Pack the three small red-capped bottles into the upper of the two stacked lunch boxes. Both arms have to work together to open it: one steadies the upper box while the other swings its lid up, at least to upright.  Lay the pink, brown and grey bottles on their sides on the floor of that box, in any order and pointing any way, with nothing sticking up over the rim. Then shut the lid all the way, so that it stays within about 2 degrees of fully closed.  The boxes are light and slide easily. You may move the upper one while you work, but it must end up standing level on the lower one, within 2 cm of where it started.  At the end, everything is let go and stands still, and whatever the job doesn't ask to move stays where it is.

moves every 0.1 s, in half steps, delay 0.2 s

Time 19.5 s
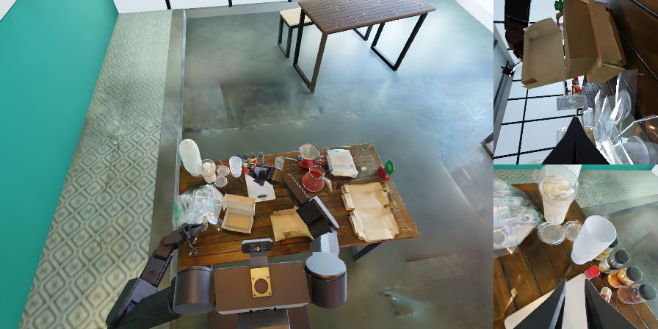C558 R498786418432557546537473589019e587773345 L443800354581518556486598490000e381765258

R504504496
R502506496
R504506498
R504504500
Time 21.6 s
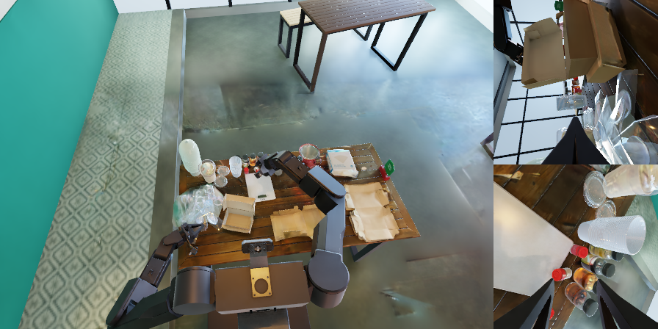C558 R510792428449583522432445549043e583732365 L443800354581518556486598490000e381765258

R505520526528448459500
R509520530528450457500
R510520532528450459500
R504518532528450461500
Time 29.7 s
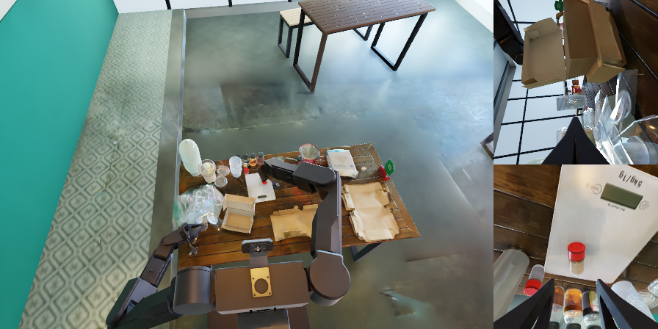C558 R520807423489598518410498457043e572718369 L443800354581518556486598490000e381765258

R500522492e496522500
R494524490
R496518494
R496516496
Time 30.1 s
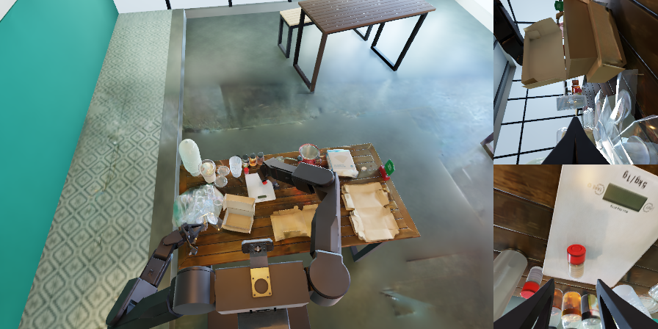C558 R520808423491598517411499455043e571719369 L443800354581518556486598490000e381765258

R496514494
R494508494
R494502498
R496500500
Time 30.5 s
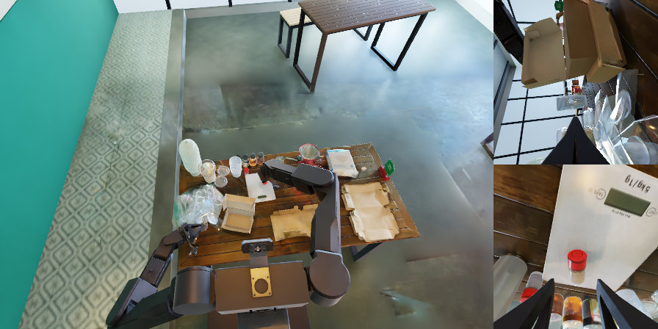C558 R520810422491598516411499455043e571720369 L443800354581518556486598490000e381765258

hold
hold
hold
R498508500
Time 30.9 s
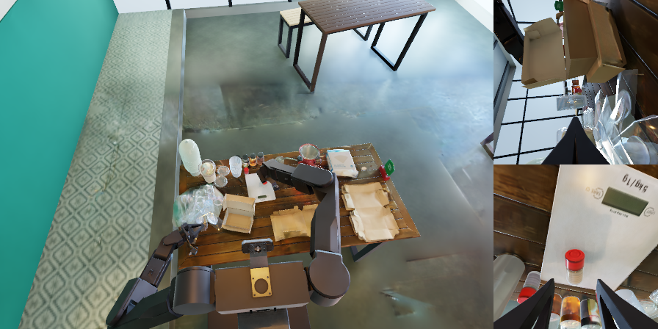C558 R520810422491598516411499455043e571721369 L443800354581518556486598490000e381765258

R498514502
R498530504
R496538506502498500500
R498540508
R502536506
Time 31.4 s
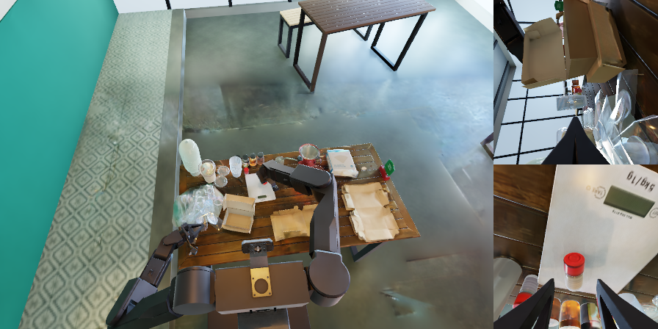C558 R519815423491598517411499455043e569724369 L443800354581518556486598490000e381765258

R504526508
R506520508
R504514506
R504512504
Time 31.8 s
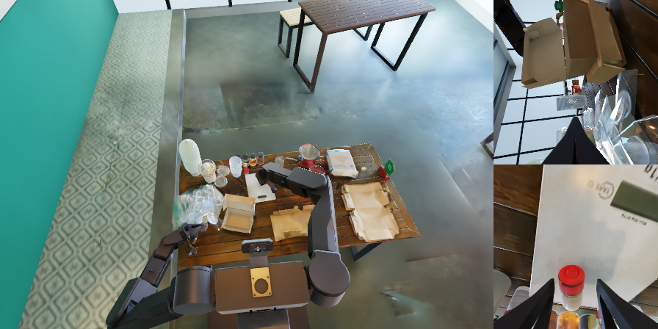C558 R518820424490598517411499455043e566728369 L443800354581518556486598490000e381765258

R504508500
R504504500
R504502500
R504502500
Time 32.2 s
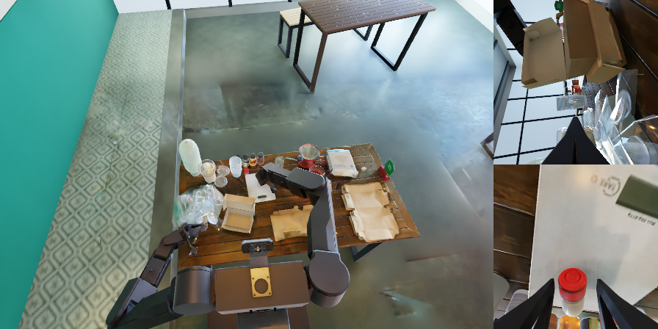C558 R518821424490598517411499455043e565729369 L443800354581518556486598490000e381765258

hold
hold
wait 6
R504500500500500500467
R508502500500500498467
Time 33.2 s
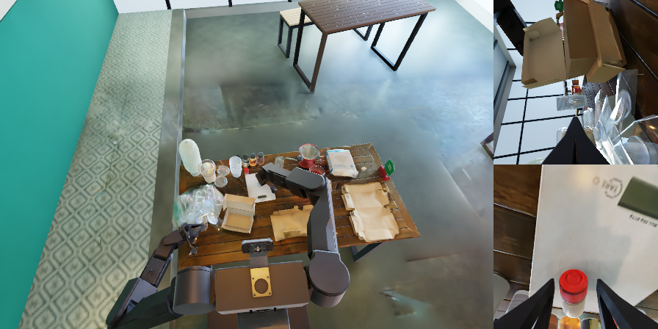C558 R519821424491598517411499455043e565729369 L443800354581518556486598490000e381765258

R508502500498500498481
R506502500498500500487
R506502500500502500487
R506502500500502500487
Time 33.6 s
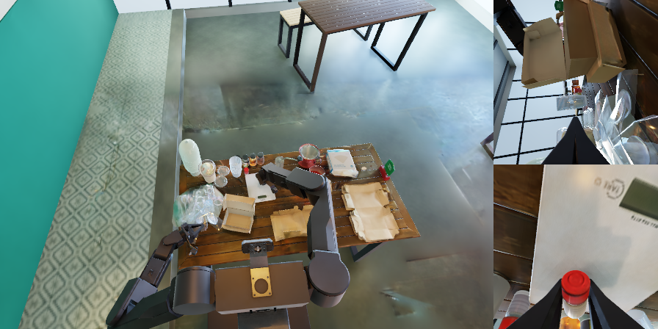C558 R519821424491598517411500454025e565729369 L443800354581518556486598490000e381765258

R504502498
R504502498
R502502498
hold
R502492498
R500482498
R502452500
R502424502
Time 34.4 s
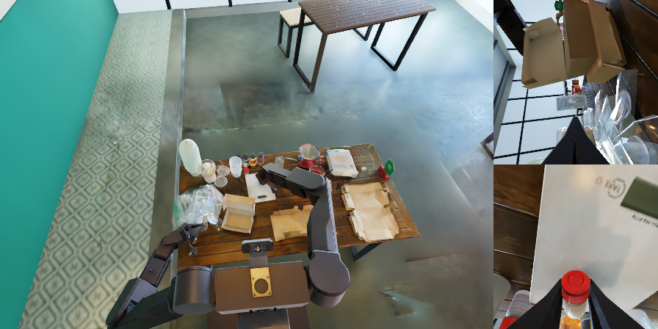C558 R519821424491598517411500455025e566727369 L443800354581518556486598490000e381765258

R500384502506506504490
R498362492510512506490
R490356466512514509490
R481358449517516511490
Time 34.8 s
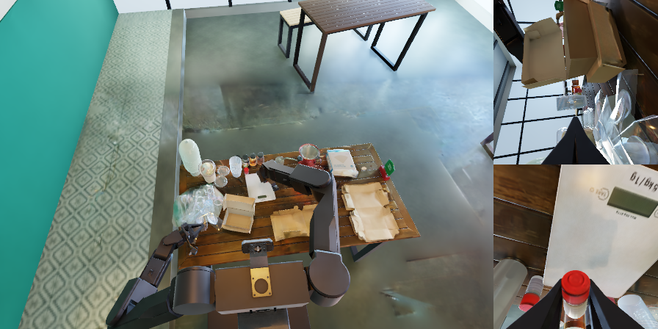C558 R522806422495598519408503461025e572718368 L443800354581518556486598490000e381765258

R475360435517512511490
R473362431514512509490
R464370424514508507490
R456376416514504505490
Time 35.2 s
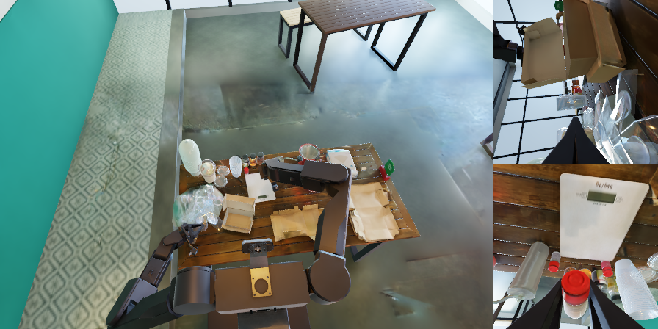C558 R522783412497596529403503478025e581705366 L443800354581518556486598490000e381765258

R443400399508494504490
R431418391506486504490
R414442382502480502490
R408454376500474500490
